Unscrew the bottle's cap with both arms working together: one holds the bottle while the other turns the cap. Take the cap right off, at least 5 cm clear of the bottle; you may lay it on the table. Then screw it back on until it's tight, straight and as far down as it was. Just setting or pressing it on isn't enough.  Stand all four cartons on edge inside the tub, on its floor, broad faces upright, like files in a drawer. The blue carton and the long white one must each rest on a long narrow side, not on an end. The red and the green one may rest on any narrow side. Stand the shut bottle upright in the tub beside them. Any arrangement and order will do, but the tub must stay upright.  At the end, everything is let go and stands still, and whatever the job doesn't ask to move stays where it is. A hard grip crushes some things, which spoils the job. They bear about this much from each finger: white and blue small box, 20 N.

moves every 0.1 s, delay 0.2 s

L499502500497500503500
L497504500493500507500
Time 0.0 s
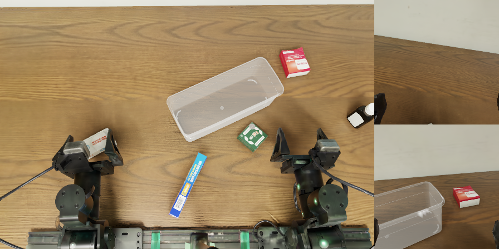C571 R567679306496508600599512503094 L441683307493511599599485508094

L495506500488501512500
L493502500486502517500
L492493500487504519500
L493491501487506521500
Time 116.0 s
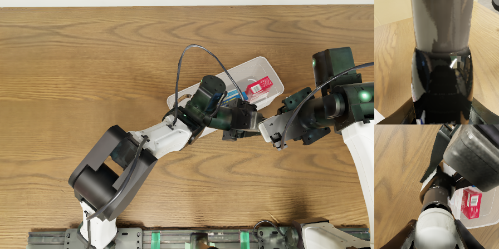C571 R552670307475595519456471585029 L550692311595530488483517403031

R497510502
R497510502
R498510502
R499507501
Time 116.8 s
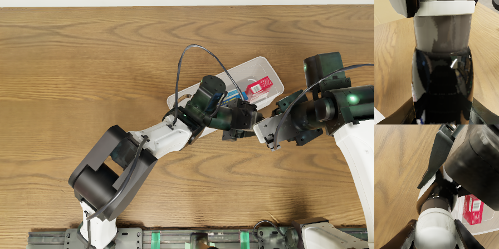C571 R551674308475595520457470585029 L550692311595530489483517403031

R498506499486544511500 L501498498
R498507499484550512500 L501499499
R498507499483553513500
R498507499483555513500
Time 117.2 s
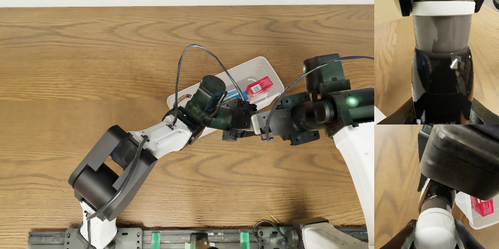C571 R551675308476595521490476597029 L550692311595530489483517403031

R498506500483556514500
R499506500483556514500
R499505500483556513500
R499505500483556513500
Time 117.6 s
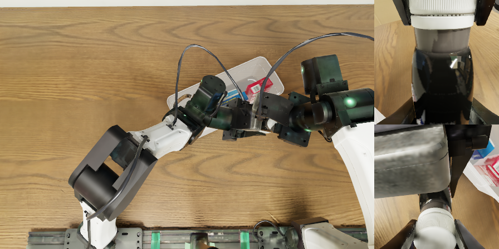C571 R551675308476595520544492589029 L550692311595530489483517403031

R499505500483556513500
R499505500483557513500
R499505500483557513500
R499505500483557513500
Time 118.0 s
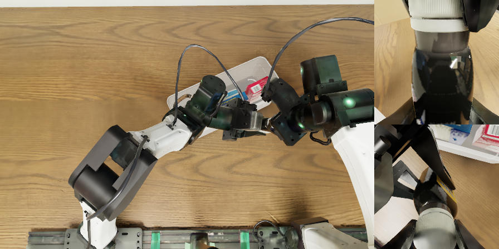C571 R551676308475595521584511553029 L550692311595530489483517403031

R499505500483556513500
R500505500483556513500
R500505500483556513500
R500505500482557513500
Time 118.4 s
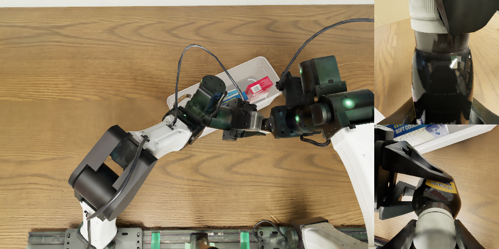C571 R550675307475594521597525502029 L550692311595529488483517403031

R501506501485546510500
R502506501489531507500 L500501502
R502506501492521504500 L500501503
R502506501494515503500 L500501503
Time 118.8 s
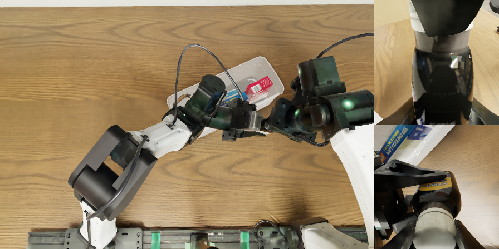C571 R549675307474594521588532465029 L550692311595529487481516403031

R502506501495512502500 L500501503
R502505501495510502500 L500501503
R502505501496507501500 L500501503
R501505501496505501500 L500501503
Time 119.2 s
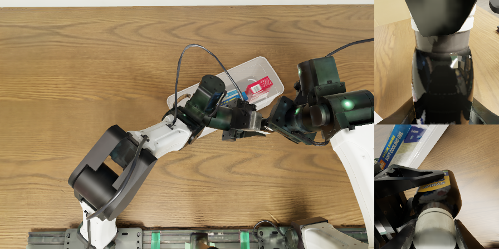C571 R549675307474594521584533457029 L550692311595529487482516403031

R501505501497503500500 L500501502
R501504500497502500500
R501504500
R501503499
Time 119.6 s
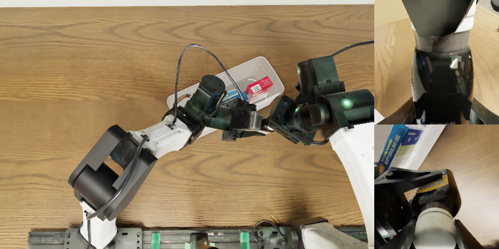C571 R549676307475594521582533453029 L550692311595530488483517403031

R501502499
R501502499
R501502499
R501502499
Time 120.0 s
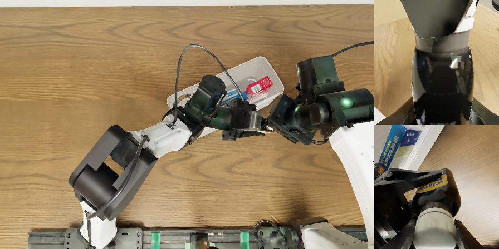C571 R549676307475594521581532452029 L550692311595530489483517403031

R501502499
R501502499
R501502499
R501502499
R501502499
R501502499 L500499499500501499520
R501502499 L500499499500501499520
R500501498500497499500 L499501499498501500513
R500493500504495500500 L498507498496501502500
R500492499505495500500 L498506498497501502500
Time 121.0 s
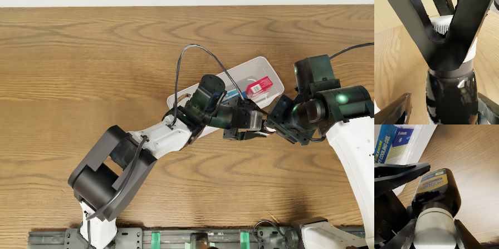C571 R550678307475595517580530447029 L550690312596528489483521404050

R500492500505495500500 L498506498497501502500
R499484507505492498500 L491501500
R499477515505490496500 L483497501
R498469529506487494500 L475489502
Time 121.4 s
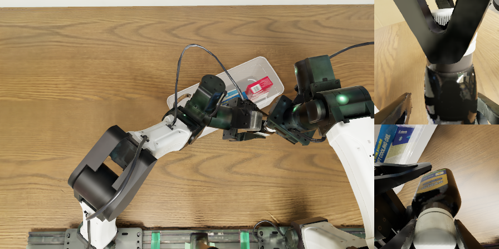C571 R550678306475596516582530451029 L550692311595530488482517403050

R496467539507484492500 L468483503
R497474535505485492500 L470487500
R498480539506485491500 L472489492501501500500
R499484547507484490500 L474489484
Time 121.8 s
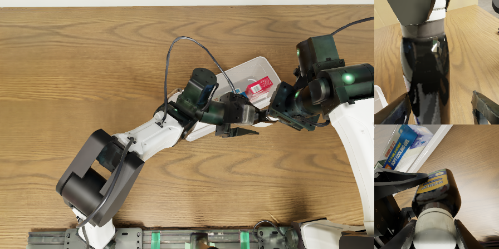C571 R549669313477596514589527462029 L543684314595529491485518403050

R501487550508485489500 L476489480499503500500
R505492557510486488500 L479497474499505499500
R505496557509486487500 L482508469499506498500
R502499549506486489500 L482520477498503501500
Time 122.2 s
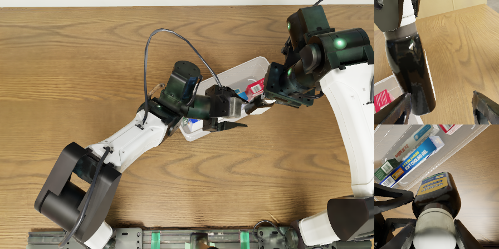C571 R547665325481597513595521478029 L535678313596528494488519403051

R501506543504486490500 L487527483498502502500
R501508538503486491500 L490527490
R500509533503487492500 L491526493
R500508529503489493500 L492527494
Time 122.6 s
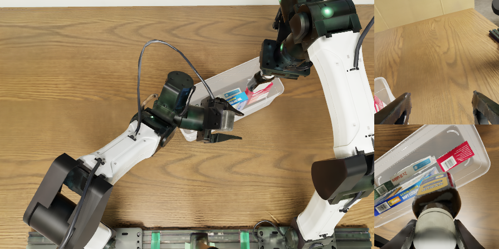C571 R548667339488598514599513492029 L533681308596528491485519403051

R499505522503492494500 L493526496498500502500
R499504518502493495500 L493524497497500502500
R499505516502494496500 L493524497496500503500
R499506516502495496500 L493525497495500503500
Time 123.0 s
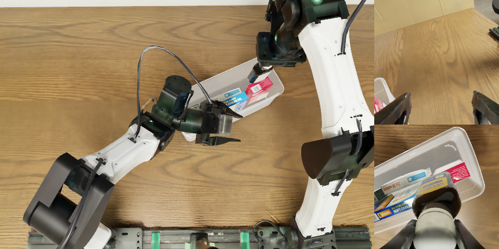C571 R549669345492599514600508501029 L532682307596526492485522404051

R499507515502496497500 L493524497495499503500
R499506515502496497500 L493525497495499504500
R498505515502496497500 L494520498496499503500
R498505515502496497500 L497510499
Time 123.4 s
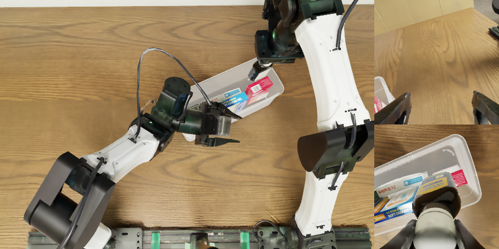C571 R549671348493599514600506505029 L531685307596527491485519403051

R498505511502497497500 L498505500
R499504508501498498500
R499502507
R498502507
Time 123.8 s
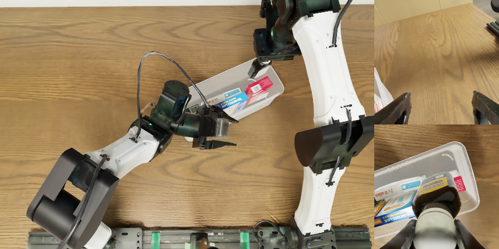C571 R549672350494599514600504508029 L530688306595529491486517403051

R497502507
R498502507
R499502505
R499501503
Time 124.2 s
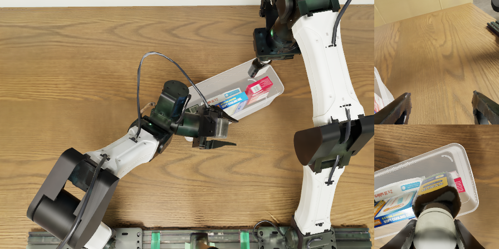C571 R549672351495599514600504509029 L530688306595528491486518403051

R499500502
R498499501
hold
hold
